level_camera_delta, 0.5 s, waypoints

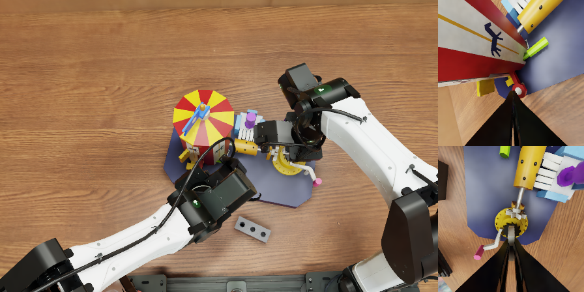R 168 783 268, -1 100 1, -2 -1 100, 8. L -46 800 210, -12 77 63, 60 56 -57, 0. Camera 886, 0 94 33, 100 0 0

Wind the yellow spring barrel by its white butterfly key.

R501508499498551499492 L498499501502499501500
